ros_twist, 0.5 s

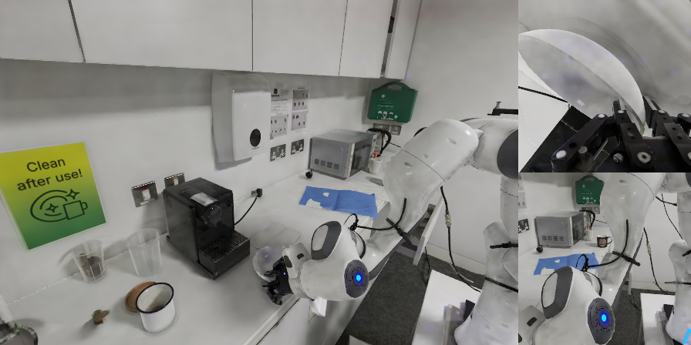R 546 347 23, 77 -9 -63, -34 78 -53, 26. Camera 187 778 602, 63 -69 -36, -74 -68 0

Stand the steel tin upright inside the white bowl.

twist: {linear: {x: -0.088, y: -0.018, z: 0.146}, angular: {x: 0.07, y: 0.07, z: -0.11}}
gripper: {position: 0.026}
